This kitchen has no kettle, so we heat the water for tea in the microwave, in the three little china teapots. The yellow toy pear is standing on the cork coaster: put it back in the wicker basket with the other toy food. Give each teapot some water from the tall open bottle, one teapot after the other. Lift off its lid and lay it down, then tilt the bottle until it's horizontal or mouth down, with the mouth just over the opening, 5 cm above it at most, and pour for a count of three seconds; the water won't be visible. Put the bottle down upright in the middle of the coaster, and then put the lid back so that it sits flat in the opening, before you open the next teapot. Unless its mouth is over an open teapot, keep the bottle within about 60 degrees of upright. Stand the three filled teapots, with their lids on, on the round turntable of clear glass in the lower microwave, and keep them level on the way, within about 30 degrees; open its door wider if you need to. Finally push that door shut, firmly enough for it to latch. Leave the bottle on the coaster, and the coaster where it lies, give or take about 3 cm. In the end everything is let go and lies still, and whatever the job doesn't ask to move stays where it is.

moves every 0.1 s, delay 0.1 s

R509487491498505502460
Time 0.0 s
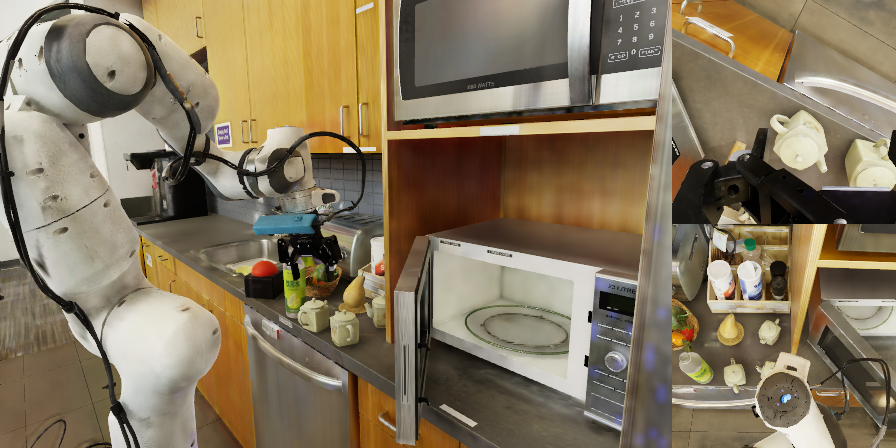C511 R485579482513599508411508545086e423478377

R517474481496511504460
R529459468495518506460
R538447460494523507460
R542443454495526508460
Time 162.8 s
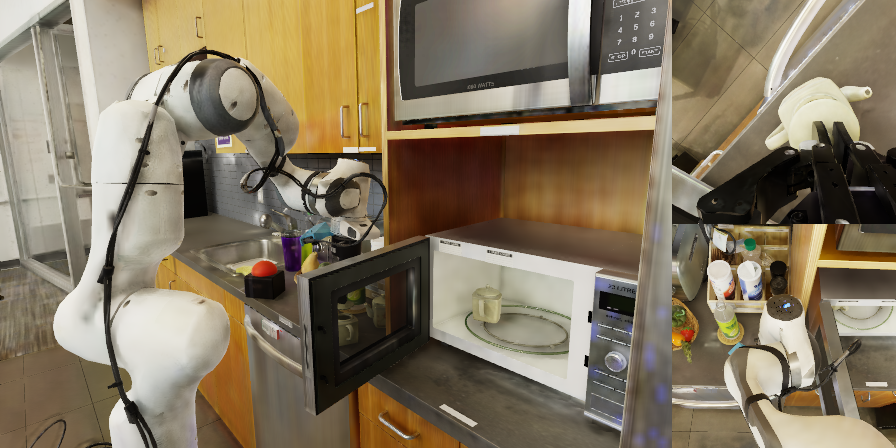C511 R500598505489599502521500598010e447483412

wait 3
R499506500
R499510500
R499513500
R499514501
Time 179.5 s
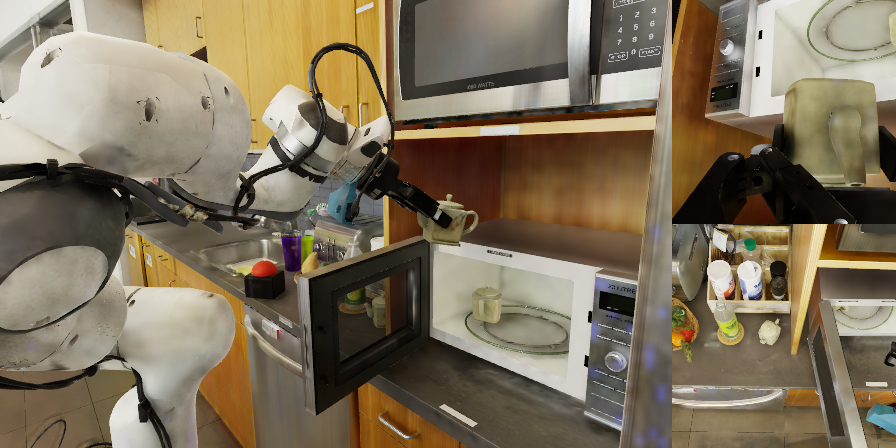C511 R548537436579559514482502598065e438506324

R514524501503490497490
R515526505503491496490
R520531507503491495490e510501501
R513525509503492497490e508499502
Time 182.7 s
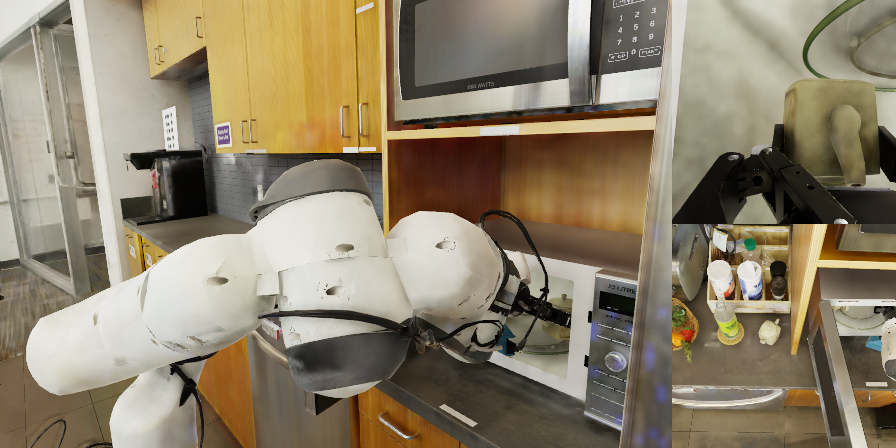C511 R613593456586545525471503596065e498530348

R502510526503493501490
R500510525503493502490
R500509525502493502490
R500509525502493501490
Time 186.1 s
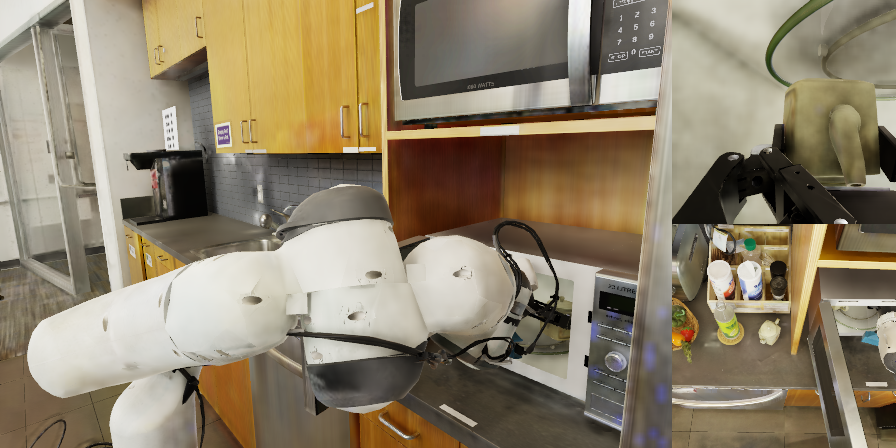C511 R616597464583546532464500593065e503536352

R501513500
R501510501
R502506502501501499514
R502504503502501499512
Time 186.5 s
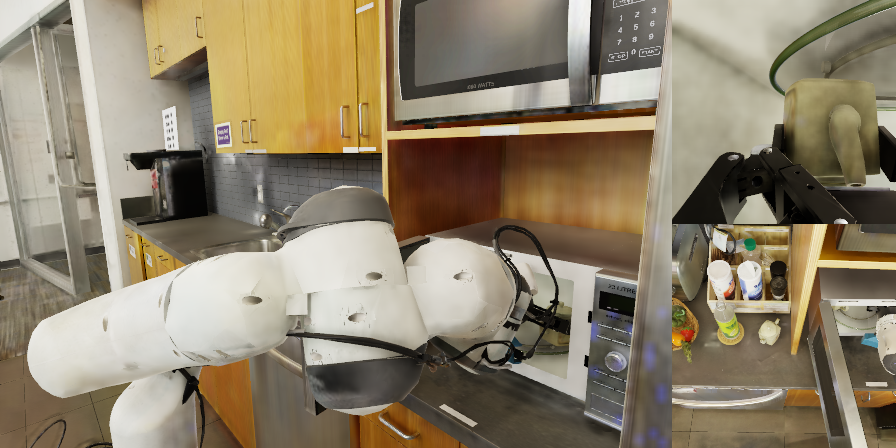C511 R615600464583547531464501593065e503536352

R503504503502501499512
R503504502502501499506
R502504502
R502504502
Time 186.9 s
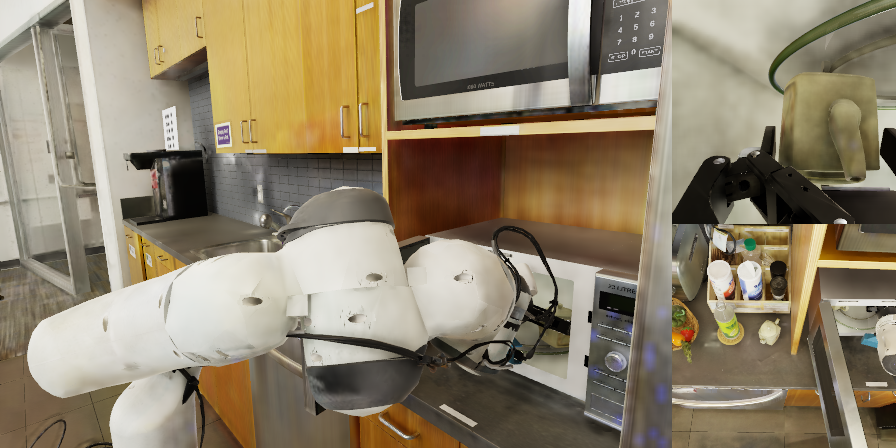C511 R615600464583546532464501593077e503537352

R503503501
R503502501
R503500501
R502498501
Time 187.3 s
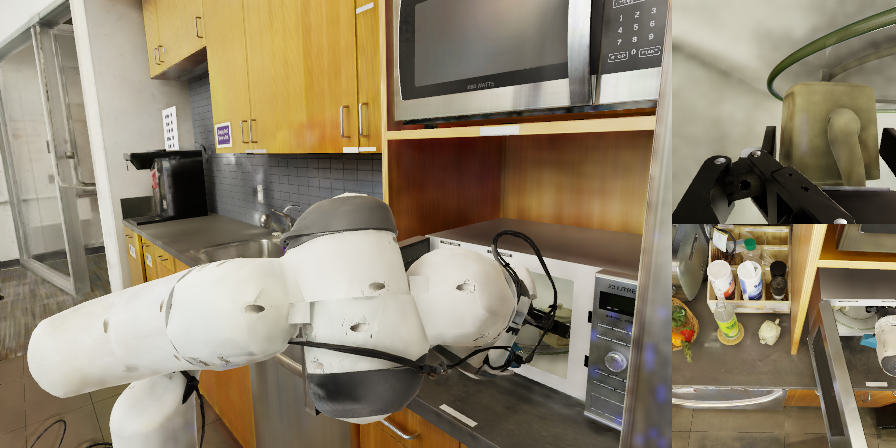C511 R615601464583546532465500594076e503538351

R501498502
R488491497
R475485492
R473486490
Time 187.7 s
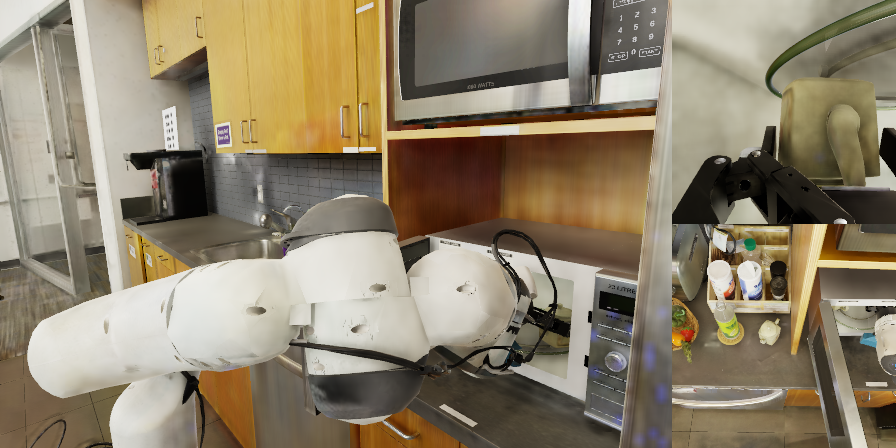C511 R615600464583545532465499594076e503539351

R464484483
R457482478
R457483477
R452481475496500501500
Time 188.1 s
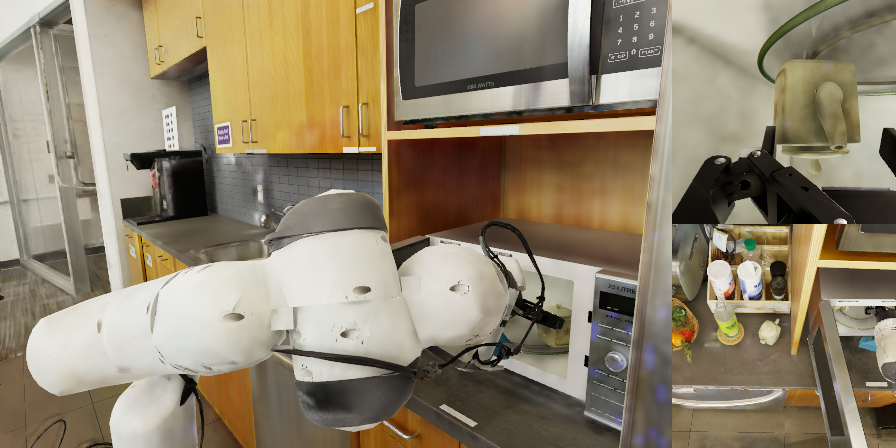C511 R609595463583544533464497593076e500536346

R450481474496500501500
R452484475496501502500
R446480473495500503467
R441477472495499504467
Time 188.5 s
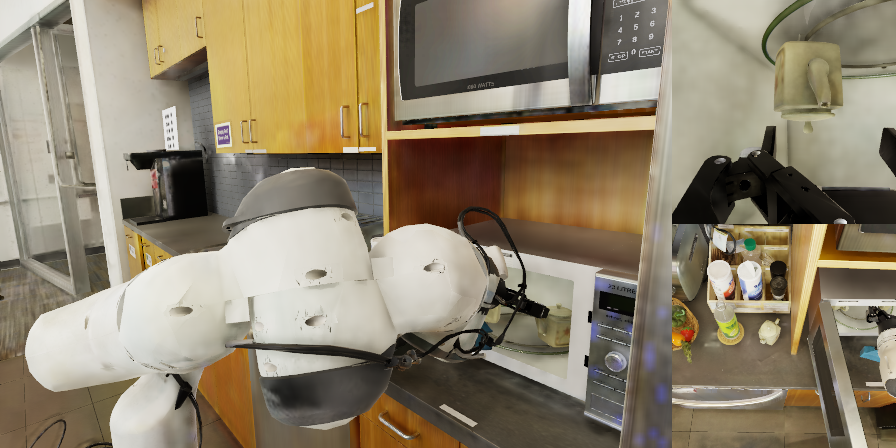C511 R598587459583543535463497593075e492530339

R437469471494497504470
R434465470493495505480
R434462471491493506489
R436461473490491507500
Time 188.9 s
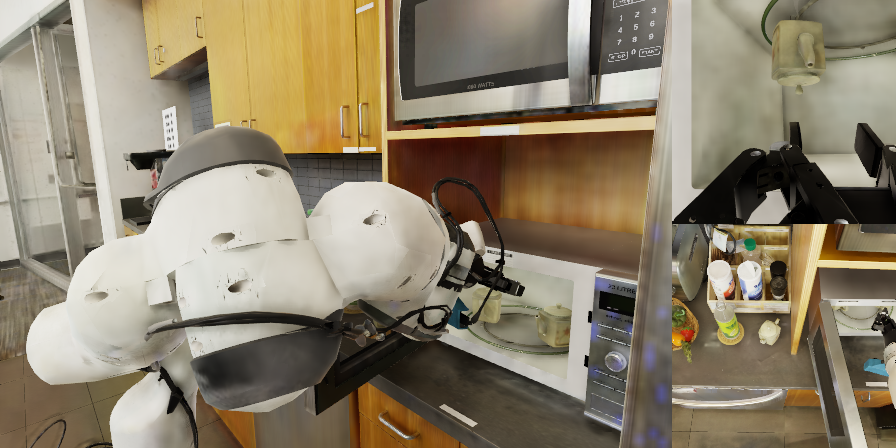C511 R585572454582544537461495592044e479520332

R435462480489491509500
R435464487489491509500
R433470501489494510500e435458508
R432477512488496511500
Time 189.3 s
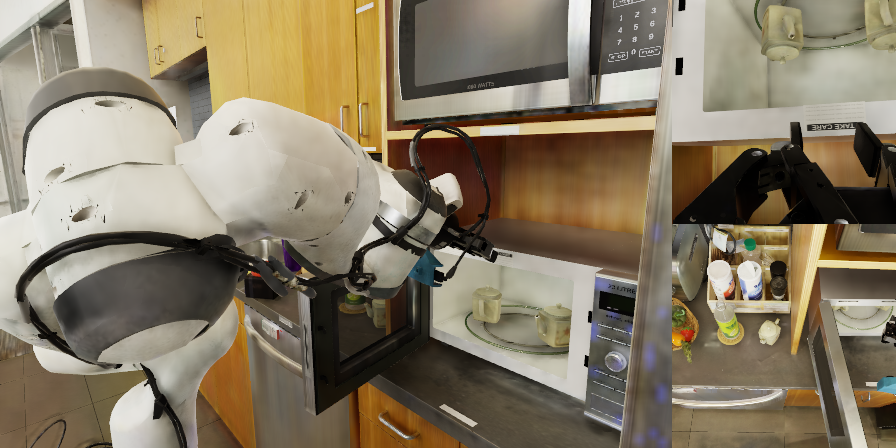C511 R568553450576550542454496589043e460509327

R438490520489499511500
R446500523489501511500
R453507524490502510500
R467512516492502508500
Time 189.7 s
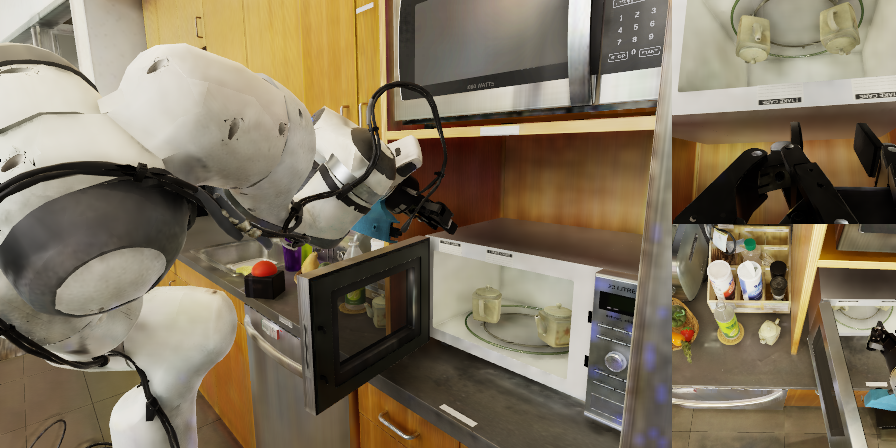C511 R551542456571558540453497588043e449502329

R470514519492503508500
R470515523493504509500
R466515530493506510500
R473514526494506508500e499474532
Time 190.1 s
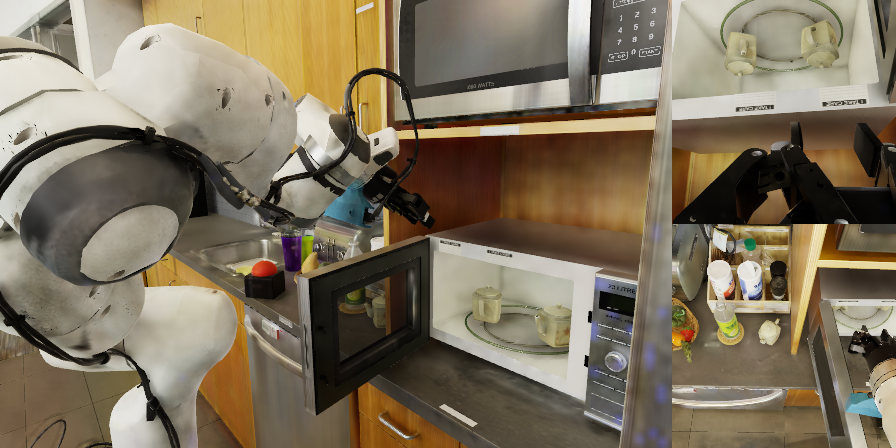C511 R542541462568563536455498589043e449499332

R475514529494507507500e498470539
R477516531494508508500
R474517535493509509500
R480517529493508507500
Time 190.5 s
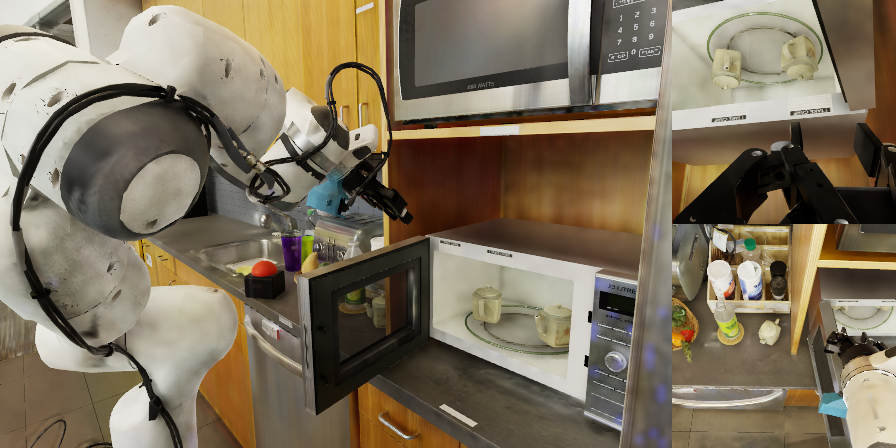C511 R533540471566567532459497591043e449494339

R480518532494509507500
R480519533494510507500
R478520536494511508500
R483519529494509507500
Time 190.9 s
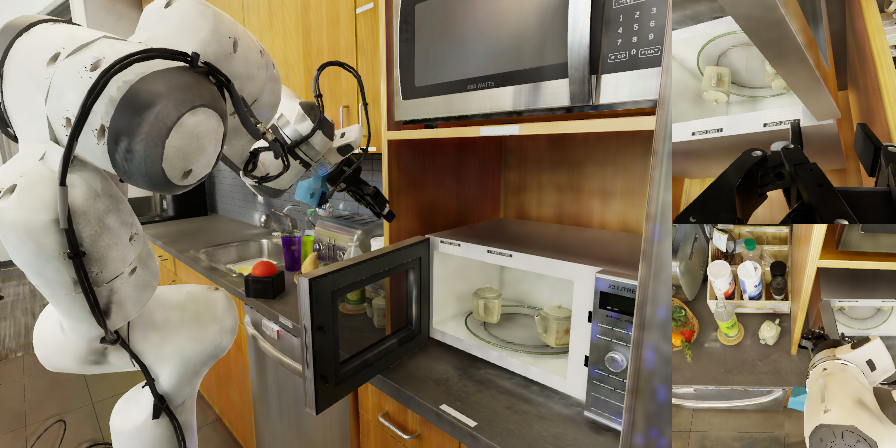C511 R526541481564571527464497593043e450488349

R484521531494510507500
R484523533494511508500e489477562
R481524537494512509500e486478568
R486522530494511507500
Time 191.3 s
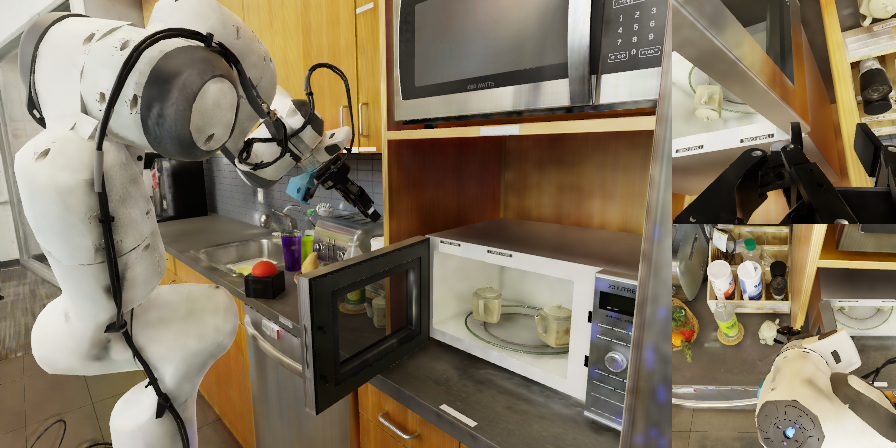C511 R519543491561576522471496596043e450483361

R488526532493511507500
R489530534493512508500
R487532538494513510500
R492528530494512508500
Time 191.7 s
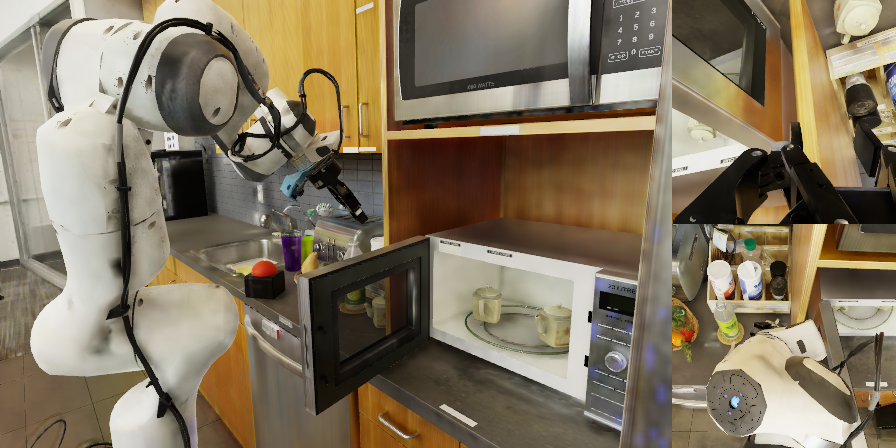C511 R513546501558580516478496598043e447479375

R496532531494512508500
R500537531494513509500
R502542534495514511500
R504536527495512509500
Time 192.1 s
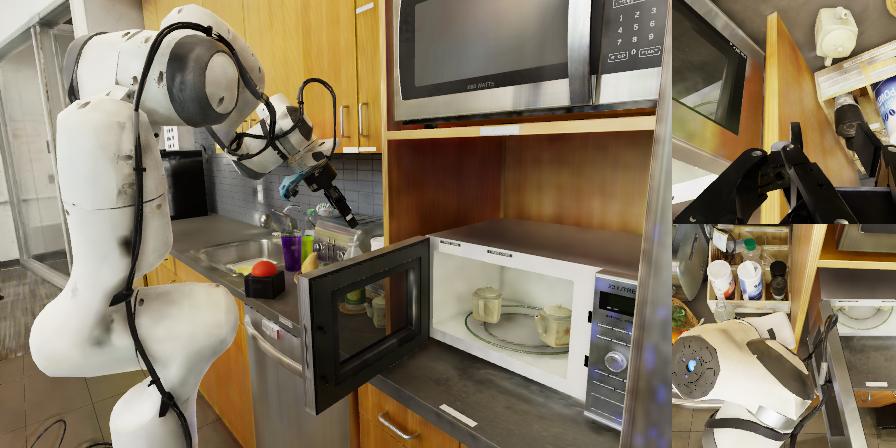C511 R509551511552585510487496599043e444478389

R510540527495511509500
R514544526495511510500
R517549527495511511500
R519542521496509508500
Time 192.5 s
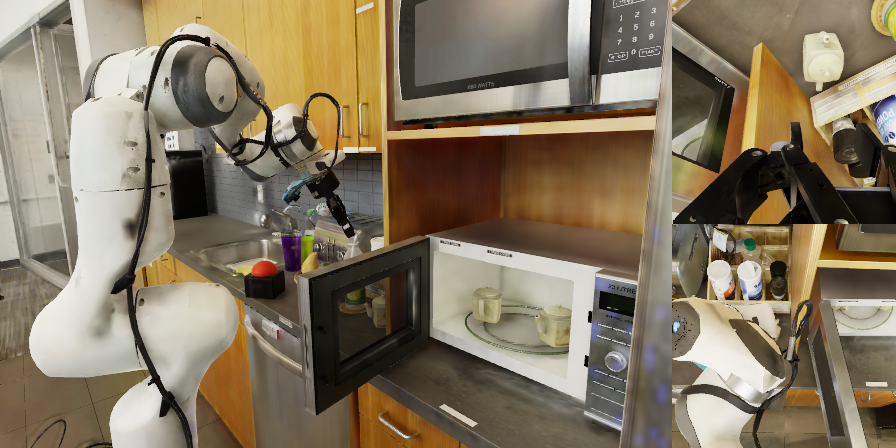C511 R508559519544590504498496600043e441479404

R525545518496508508500
R530548516497508508500
R534552515498508510500
R532545511498506508500
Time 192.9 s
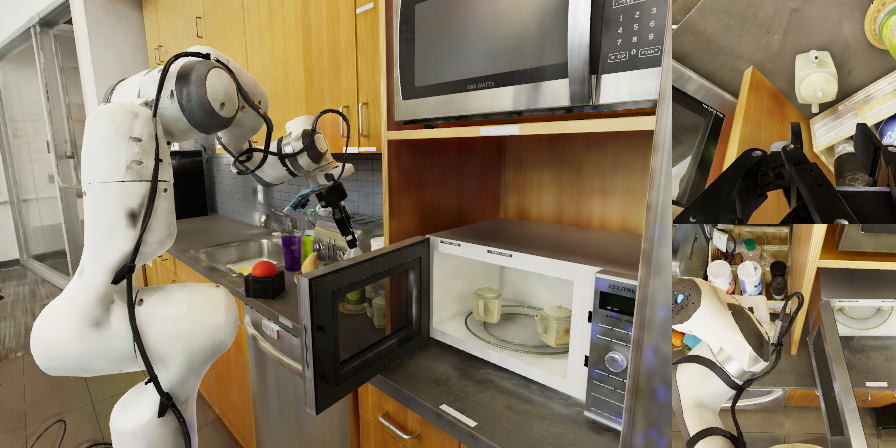C511 R510568525536593500506498600043e438483417

R533547509498505507500
R531547507498505507500
R529547505499505507500
R528545504499504506500
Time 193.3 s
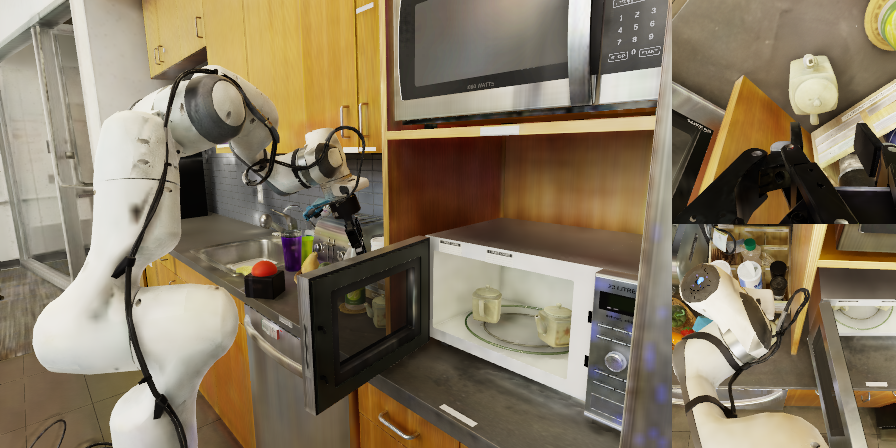C511 R516578528530595498511499599043e439488427

R524537502499503505500
R521534500499502504500
R518531499500502504500
R516530498500502503500
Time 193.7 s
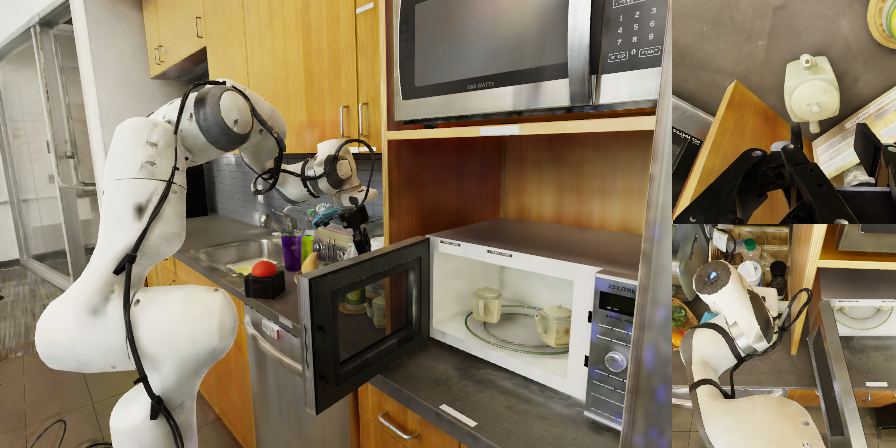C511 R520585529527596497513500599043e441492432

R515529497500502503500
R515528496499502503500
R514527496499501503500
R515527496499501503500
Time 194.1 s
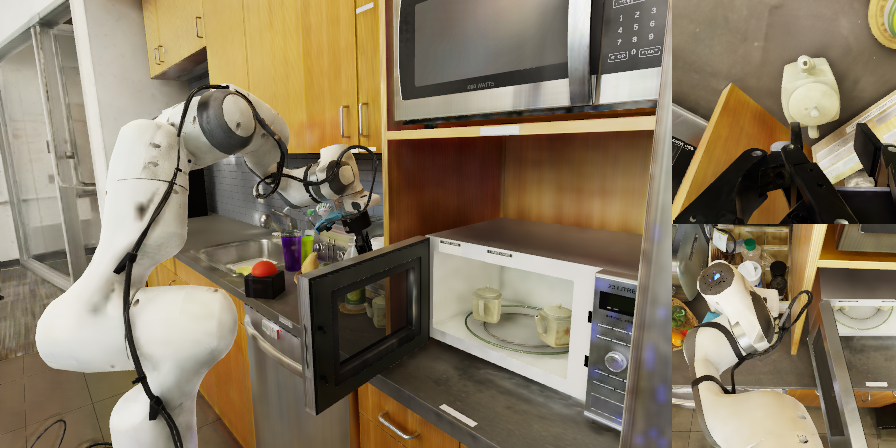C511 R522588530527596497514499599043e442493434

R515526496500501503500
R514524495500502503500
R513521495500502503500
R512519495500502503500
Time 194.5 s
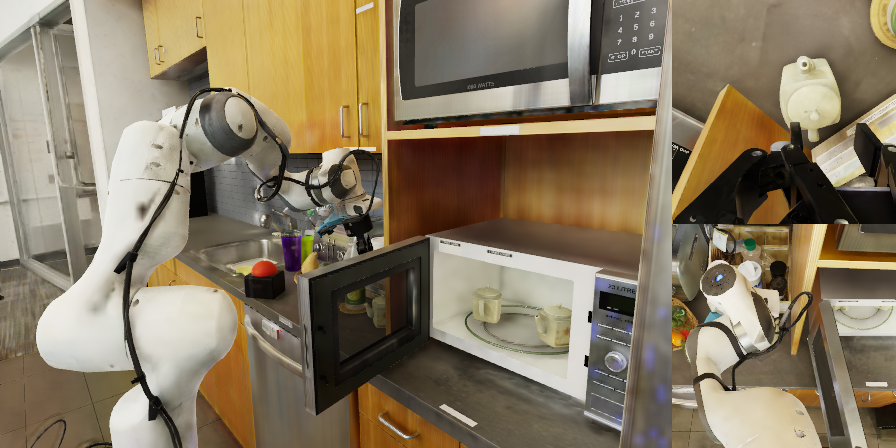C511 R523590530526596497514499599043e442494435

R511518495500501503500
R511518495499501503500
R511518494499501503500
R511516495
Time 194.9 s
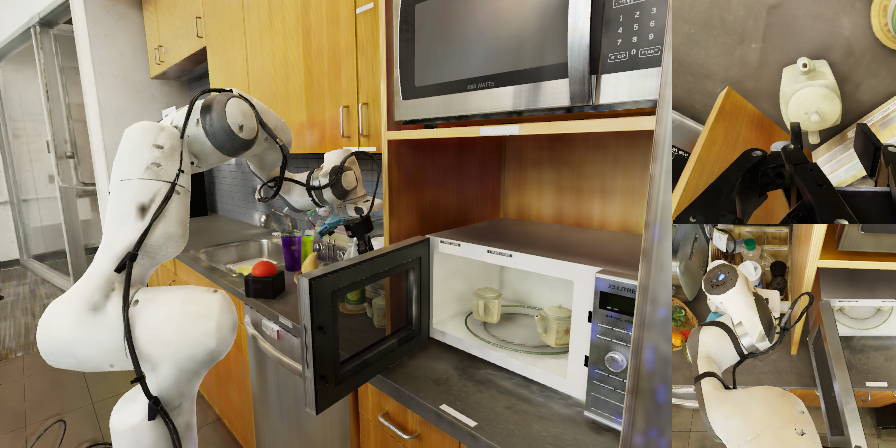C511 R523592530525597497514500599043e443495436

R508511497
R503505500
hold
R498497502
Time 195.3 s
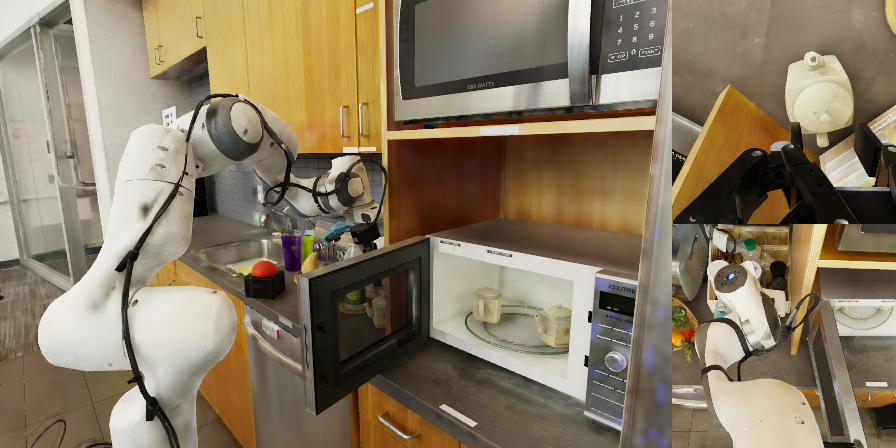C511 R526596528524597496515501599043e444497438

R498497500
R499498498
R499499497
R499499497
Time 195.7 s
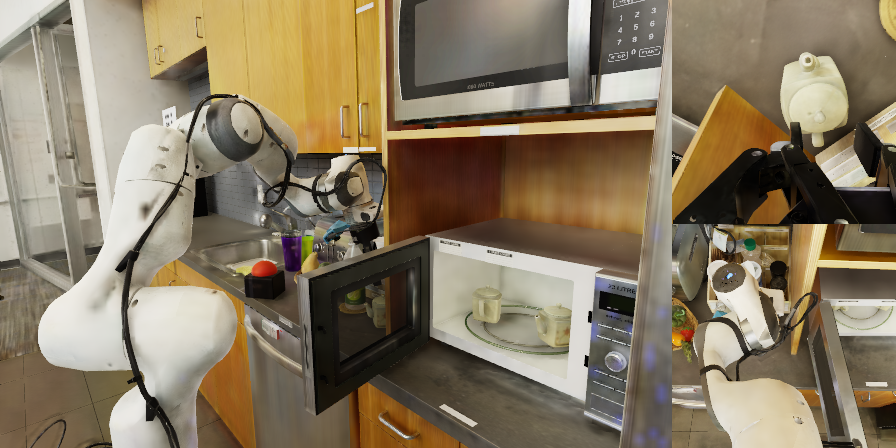C511 R526595529524597496514500599043e444497438

R499499497
R499499497
R499499497
R498499497
R498499497
R499499497
R498499497
R498499497
R498499498
R499499498
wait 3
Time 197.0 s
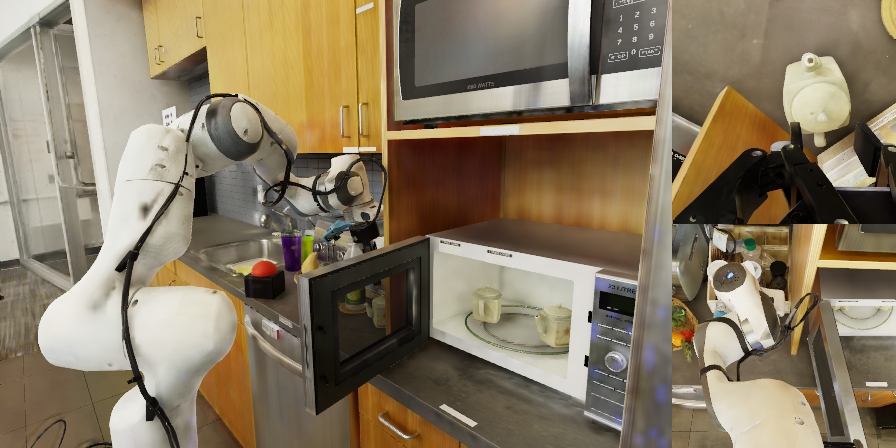C511 R526595529523597496515500599043e444496438

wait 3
R501511501
R502522501
R504528502
R507530504
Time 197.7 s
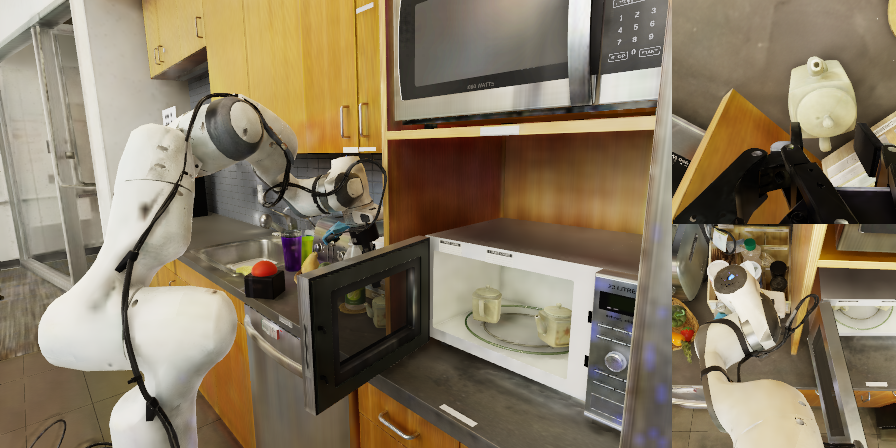C511 R525597527523597495515502599043e444497438

R508529507
R508526509
R508519509
R508513510
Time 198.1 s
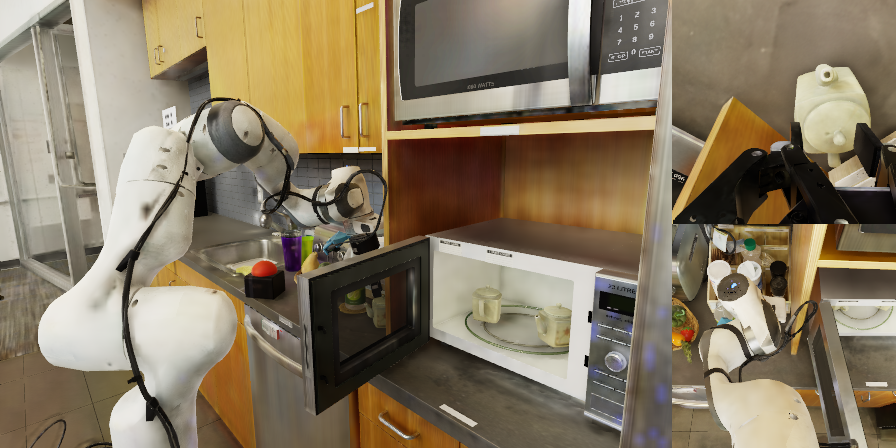C511 R525603526523597494515503599043e444498439

R507509509
R507507509
R507507509
R507507509
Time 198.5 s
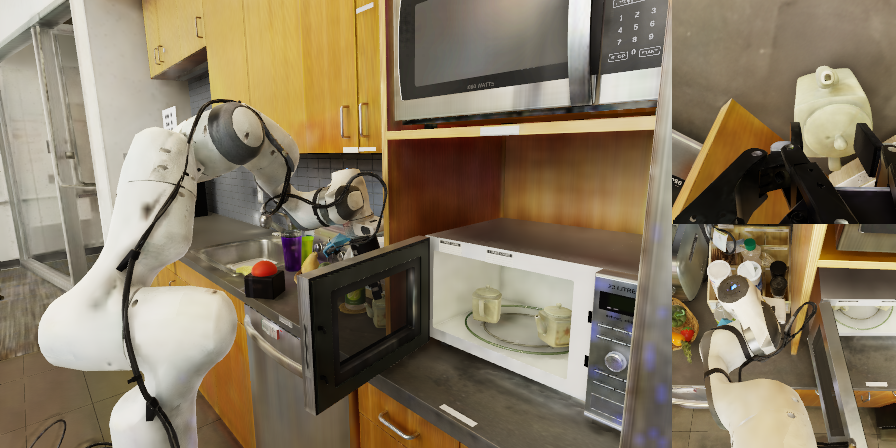C511 R526604527523597494515502599043e444499440

R506507508502500500460
R505505506501500499460
R503503505501499499460
R501500504500499500470
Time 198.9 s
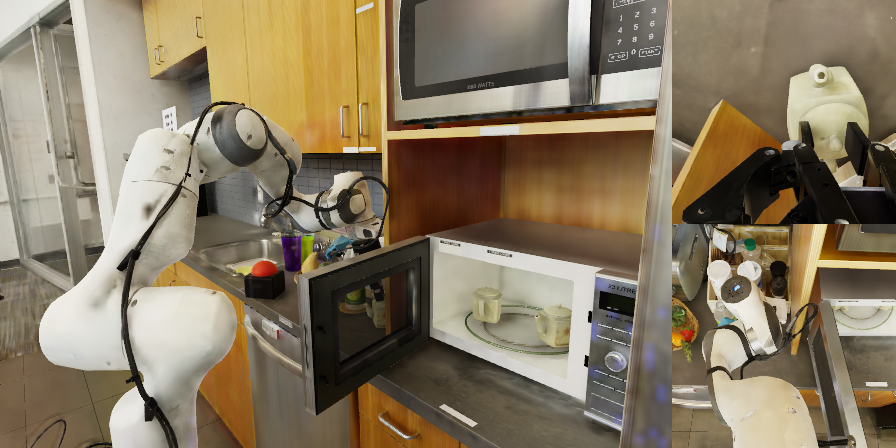C511 R527606528524597496515500599025e445499441

R500499503500500500479
R500499500500500500489
R500499499499500500490
R499499498499500500490
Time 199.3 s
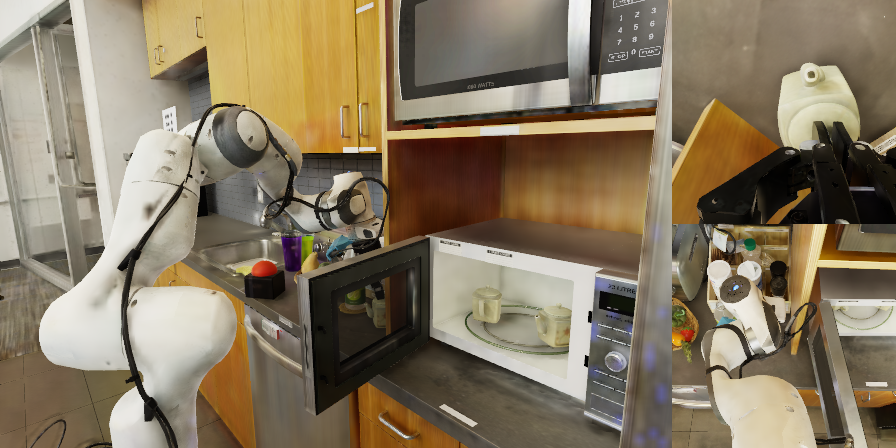C511 R527606529524597497515500599009e445500441

R499499498499500500490
R499499498
R499499498
R499499498
hold
R500485499
R499471499
R486468495
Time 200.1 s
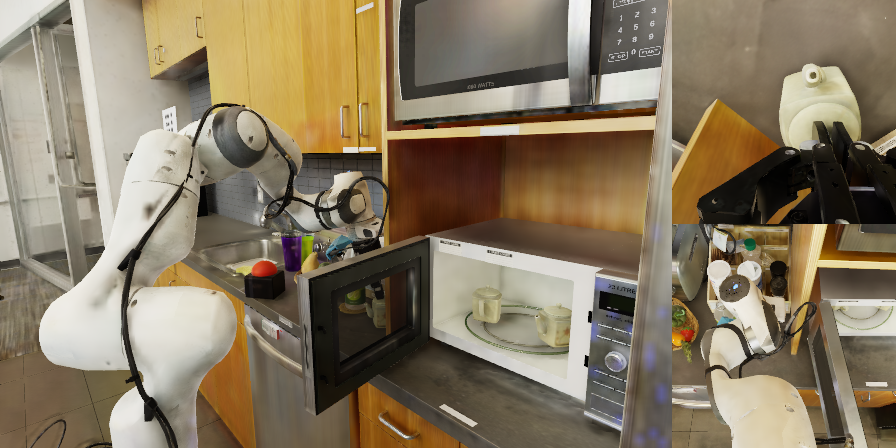C511 R527605529523597496515500599009e445500441

R472469489
R466476486500499500490
R456485481
R451492477500500500490
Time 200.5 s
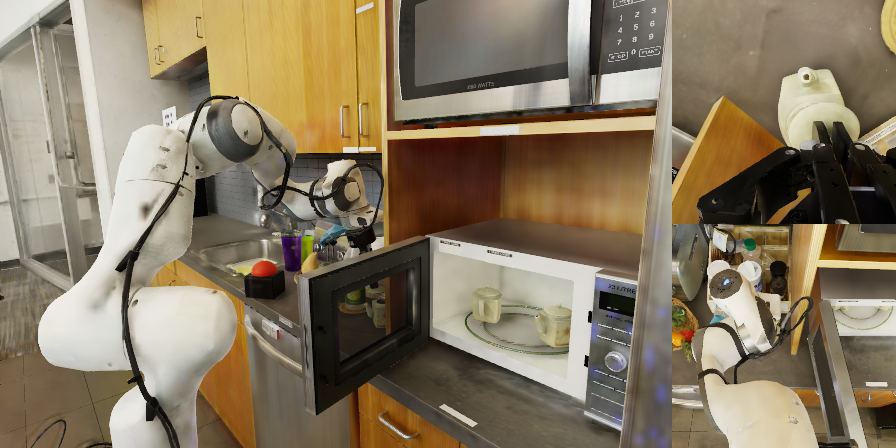C511 R522598530523597496512501599009e443496438

R450496475
R454510476501500499490
R459522478
R469527481
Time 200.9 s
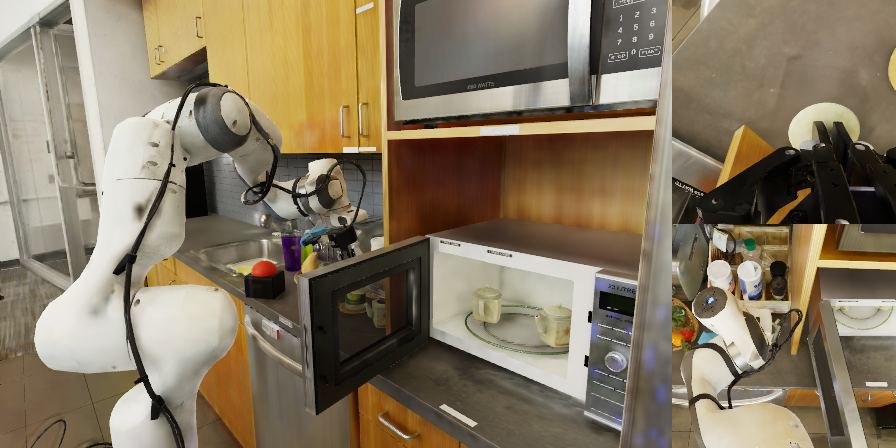C511 R509598526523597495511503599009e439492432

R480533485
R488533489503501499490
R494531493503501499490
R496529496503501499490
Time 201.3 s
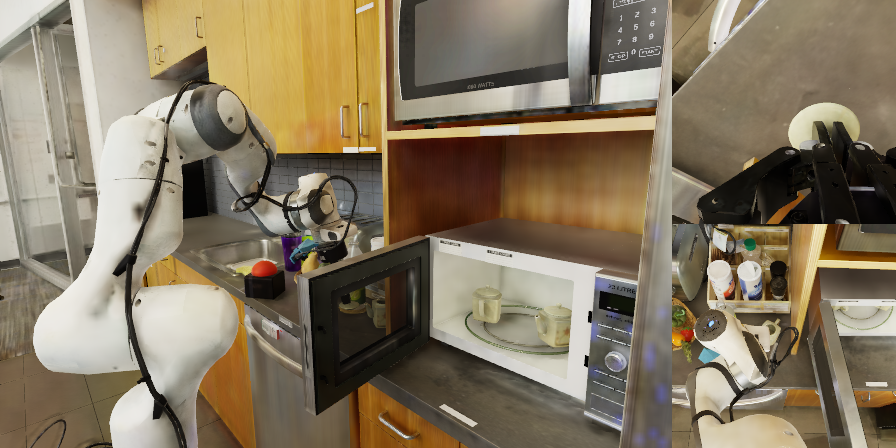C511 R504607523523597495510503599009e438491432

R497525499503502499490
R497522500503502500490
R497519501503502500490
R498516501503502500490
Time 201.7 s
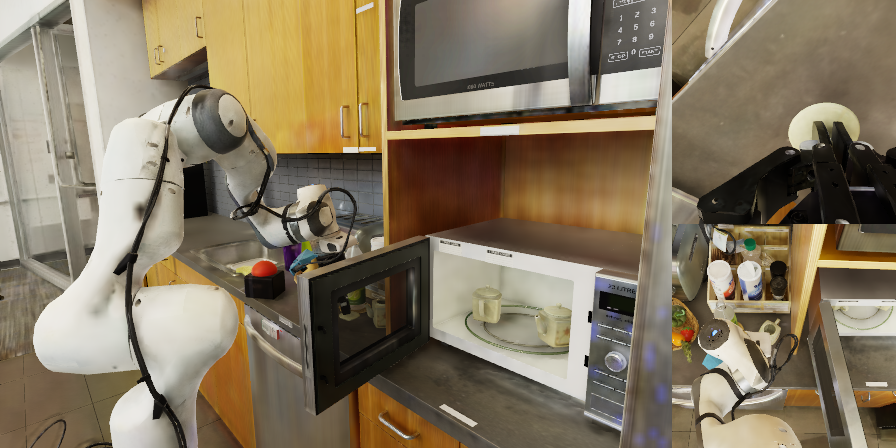C511 R503613522524597495509503600009e437493434

R498515501503502500490
R497514501503502500490
R497514501503502500490
R497514501503502500490
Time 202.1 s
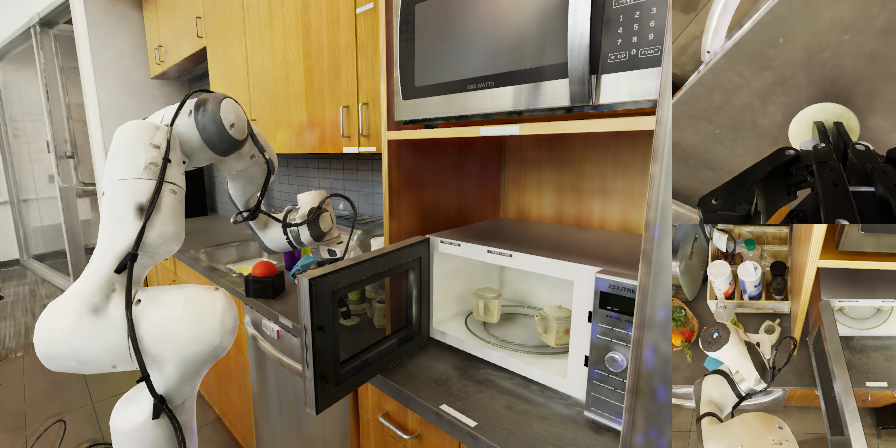C511 R503617522524597495509503600009e437494436

R497511500504503501490
R497508500504503501490
R498505500503502501490
R497503500503502500490
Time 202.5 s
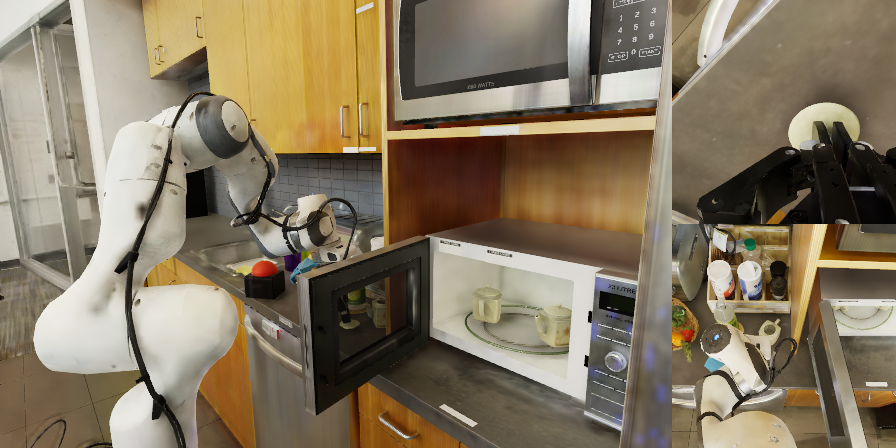C511 R503619522524597495510503599009e437495437

R497503501503502500490
R497503500503502500490
R497502499
R498500499
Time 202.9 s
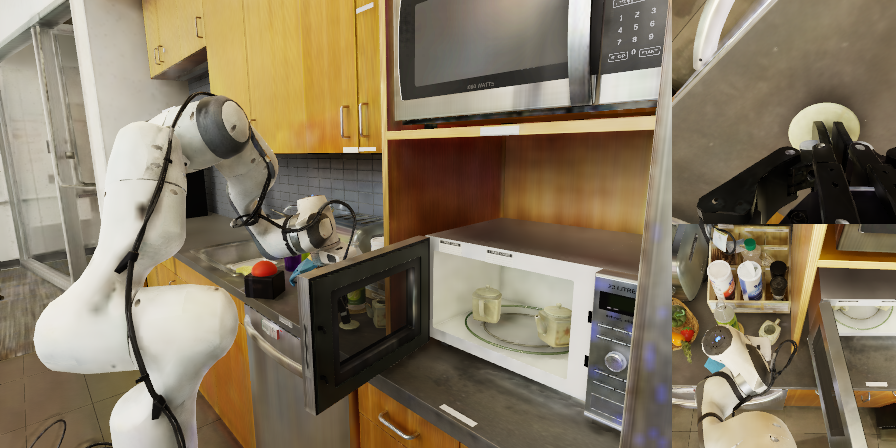C511 R503620522524597496511501599009e437495437

R499499499
R499497499
R499497499
R499497499
R499497499
R499498499
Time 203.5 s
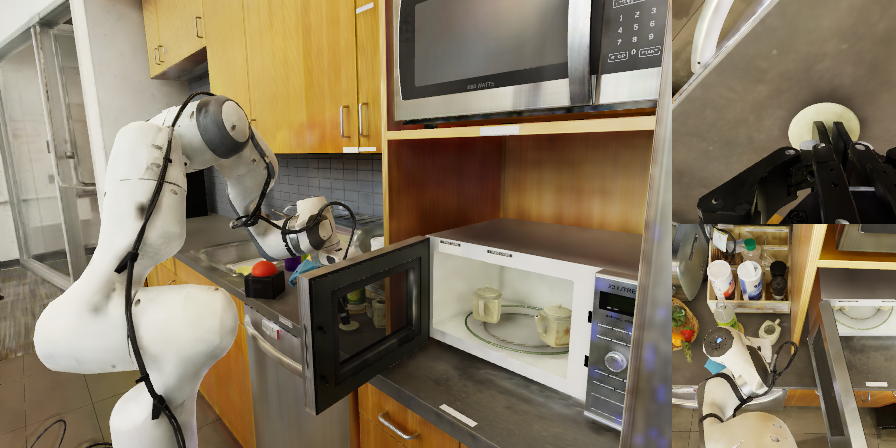C511 R503620522524597497512500599009e437495437

hold
hold
hold
hold
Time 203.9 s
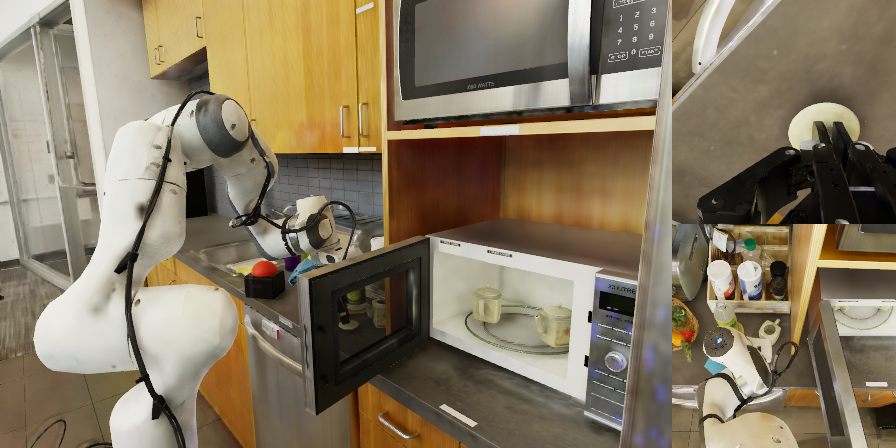C511 R503620522524597497512500599009e438494436

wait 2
R500503500
R500505500
R501505500499500500523
R501504500500500500523
R502503501500500500523
R502503501500500500514
